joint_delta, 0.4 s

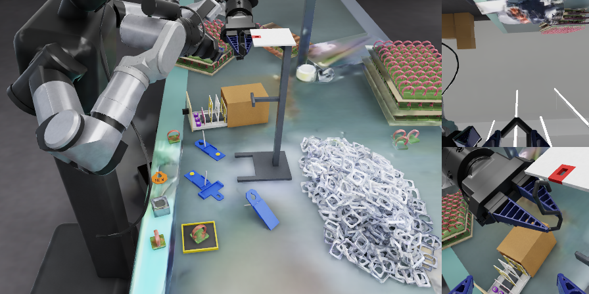R joints -54 -77 7 -126 -105 53 -63, 382 -47 525, 44 82 -36, 72 -56 -40, 62. L joints -64 46 -16 -69 124 80 -25, 467 28 459, 0 -96 -28, 100 -1 4, 24. Camera 384 -1032 962, 1 78 -63, 100 -2 -1

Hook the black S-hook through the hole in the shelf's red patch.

R500500500500500500500499 L498501501500502491479487
